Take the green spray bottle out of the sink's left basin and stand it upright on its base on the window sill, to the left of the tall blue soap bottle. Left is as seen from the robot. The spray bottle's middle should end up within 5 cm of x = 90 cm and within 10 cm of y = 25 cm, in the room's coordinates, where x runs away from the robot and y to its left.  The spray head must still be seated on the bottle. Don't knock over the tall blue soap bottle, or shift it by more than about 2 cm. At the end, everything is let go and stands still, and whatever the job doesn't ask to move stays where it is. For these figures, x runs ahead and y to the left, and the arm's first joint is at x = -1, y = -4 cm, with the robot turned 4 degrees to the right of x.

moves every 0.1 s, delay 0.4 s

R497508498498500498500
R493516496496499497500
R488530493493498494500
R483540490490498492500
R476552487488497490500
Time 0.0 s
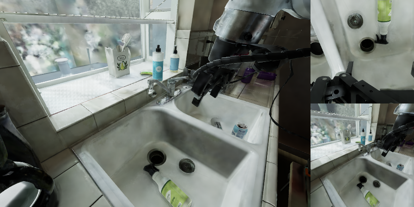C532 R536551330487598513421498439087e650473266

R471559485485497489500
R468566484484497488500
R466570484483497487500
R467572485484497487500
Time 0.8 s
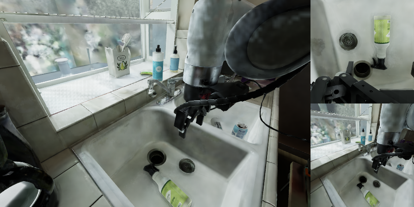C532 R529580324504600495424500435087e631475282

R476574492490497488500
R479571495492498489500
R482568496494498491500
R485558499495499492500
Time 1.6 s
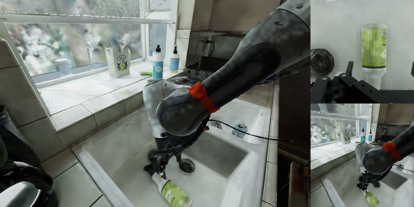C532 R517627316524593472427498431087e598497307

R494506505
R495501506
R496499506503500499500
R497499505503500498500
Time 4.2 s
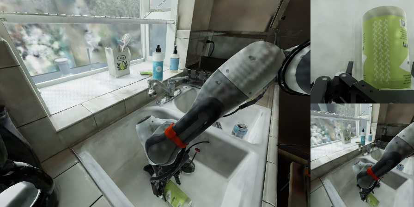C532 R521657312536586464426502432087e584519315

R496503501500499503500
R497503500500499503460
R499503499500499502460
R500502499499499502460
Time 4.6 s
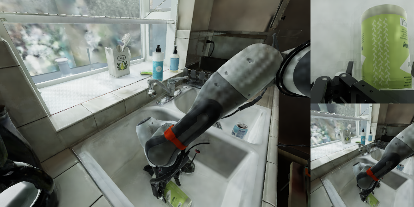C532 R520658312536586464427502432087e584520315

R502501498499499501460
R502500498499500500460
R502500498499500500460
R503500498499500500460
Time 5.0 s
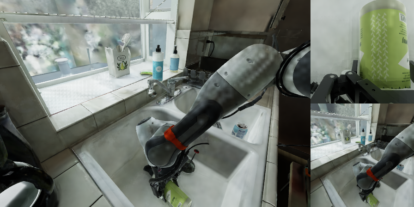C532 R519658312534587465427501432068e584520315

R503500498
R503500498
R503500498
R502490498
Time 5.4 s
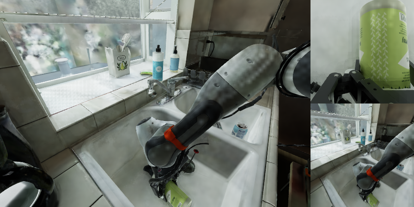C532 R519658312534587465427500431067e584520315

R502481498
R502463499501500501490
R502446499
R502425499503498503490
R504410497504497504490
R506401496506495505490
R508398496507494507490
R509399498509492509490
R510401500510491510490
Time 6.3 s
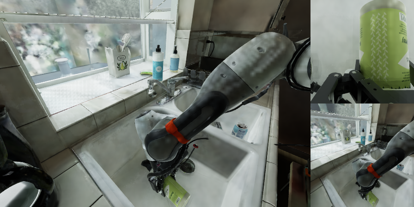C532 R516648314531589468428500430067e587513312

R508404502512490512490
R506406505513489514490
R502409508515488517490
R498412511516488520490
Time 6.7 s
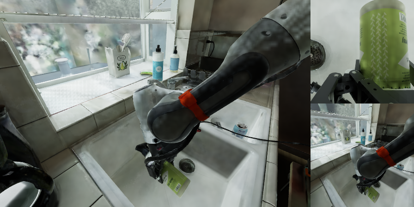C532 R512622315523594477433498426067e596497305

R494419513517488521490
R491424514517488522490
R487432516516489523490
R483438518516490524490
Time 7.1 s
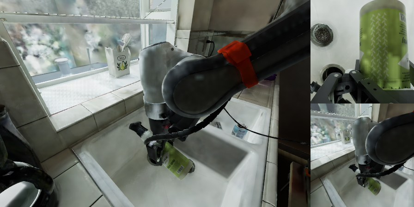C532 R508595317509599490442497419067e610484295

R478445522515491524490
R474450524515491525490
R468456529514492525490
R463461532513492526490
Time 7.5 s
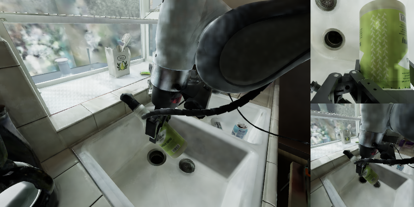C532 R501573321485599505452497412067e622477286

R455466537512494526490
R448471541511494526490
R439478544510495525490
R432483548509496525490
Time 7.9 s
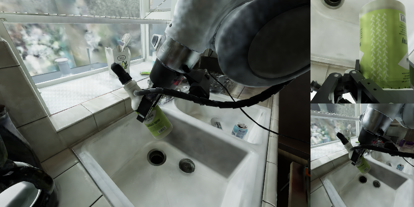C532 R490558328458590516461498408067e627475283

R424487550508497523490
R419488552507497522490
R415491552506498519490
R412492551505498518490
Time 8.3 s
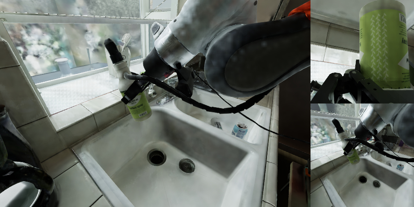C532 R477550339435573523466500406067e623477287

R412493547505499515490
R413494543504499513490
R421498534503499510490
R429501528503499508490
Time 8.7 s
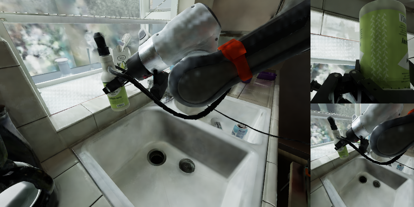C532 R458548352422557526468500405067e608486299

R446505523502500506490
R459507519501500504490
R474502515
R484497512
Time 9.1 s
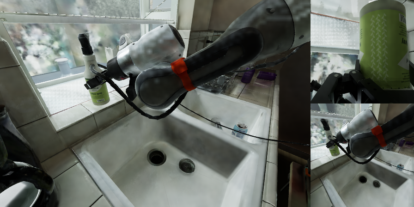C532 R435550363416546527469500405067e592504308

R490492510
R494490508
R495491506
R496493506
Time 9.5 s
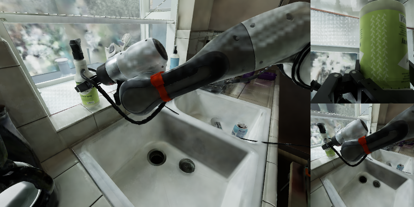C532 R426554366414543527469499405067e585514310

R497495505
R498497503
hold
hold
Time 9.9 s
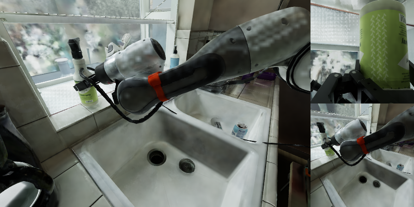C532 R426553367414543528469500405067e584516311

hold
hold
hold
R502500501
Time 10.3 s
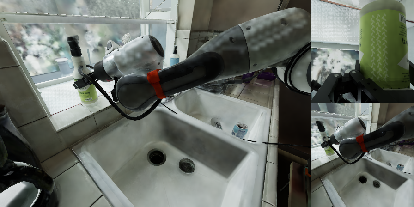C532 R425552368414543528469500405067e583517311

R502500501
hold
hold
hold
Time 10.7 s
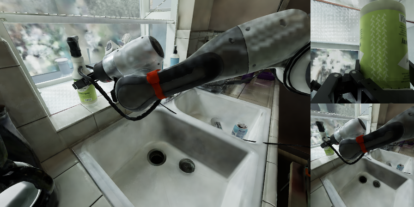C532 R424552368414543527469500405067e583518311

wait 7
R501504499
R501506499
R501507499
R501508500
R500508501
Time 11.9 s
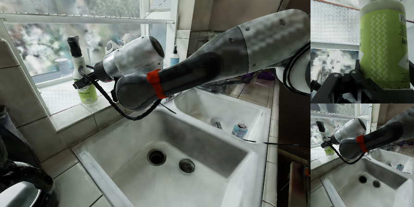C532 R425552368414543527469500405067e583518311

R500508502
R500508502
R499508502
R499507502
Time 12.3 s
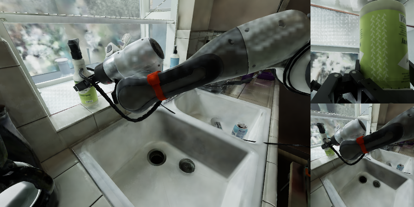C532 R425554367415544527470499405067e583518311

R499508502
R499511502
R499513502
R500516502
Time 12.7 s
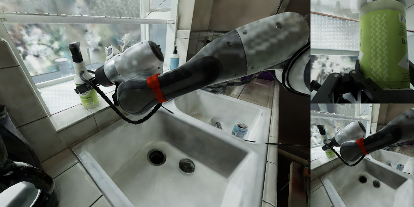C532 R425557367415545527470499405067e583518312

R500519502
R500500500
hold
hold
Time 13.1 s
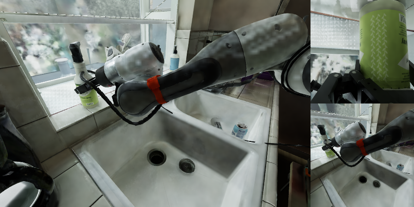C532 R425557367414544527470499405067e583519312

hold
R500500500500500500521
R500500500500500500521
R500500500500500500521
R500500500500500500513
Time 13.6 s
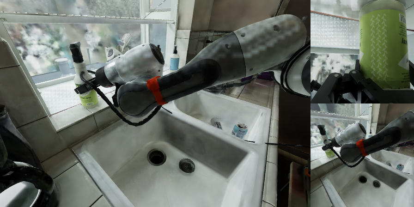C532 R425557367414543527470499405067e583519312

R508497498500500500505
R515493495
R530486491
R543481487
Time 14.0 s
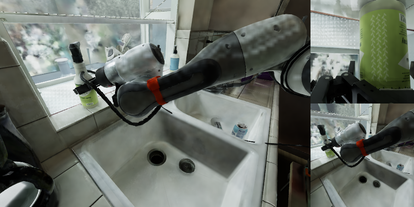C532 R425557367414543527470499405086e583518312

R553479485
R559479482
R555484482
R549489483
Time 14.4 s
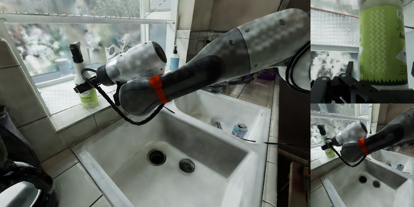C532 R427554367414542527469500405088e585515311

R535496487
R523500491
R514503495
R508502497
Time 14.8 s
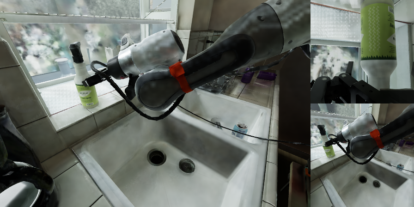C532 R439546363413542527469499405088e594502310

R505501499
R504500500
R503499501
R503499500
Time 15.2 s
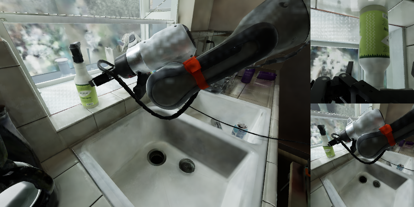C532 R445546361414544527470500405088e600496308

hold
hold
hold
hold
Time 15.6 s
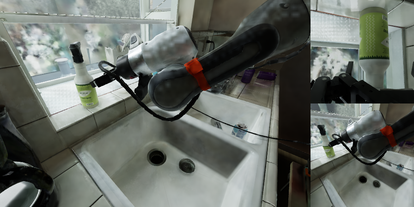C532 R446546361414543527470499405088e600495308

hold
hold
hold
hold
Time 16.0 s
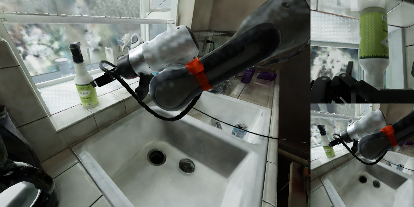C532 R447546360414543527470499405088e601495308

hold
hold
hold
hold
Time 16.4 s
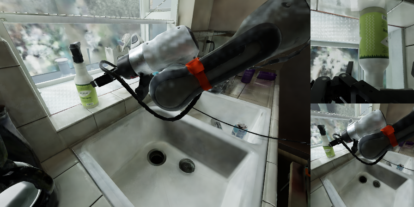C532 R447546360414543527470499405088e601495308

hold
hold
hold
hold
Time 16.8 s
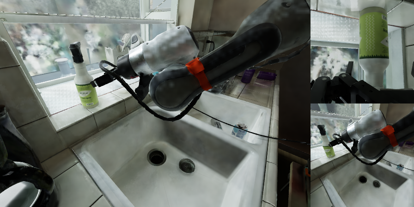C532 R447546360414543527470499405088e601495308

done
